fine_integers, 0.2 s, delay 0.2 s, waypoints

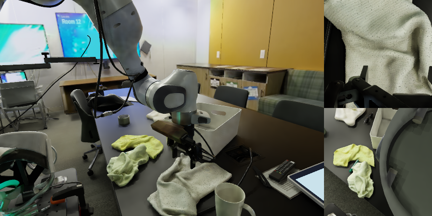R 573 78 101, -3 2 -100, -28 96 2, 89. Camera 269 -441 505, 38 88 -29, 91 -41 -5
57305,7835,10069,4375,-30839,-307,8880

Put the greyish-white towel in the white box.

59357,8002,8869,5057,-30995,-68,8880
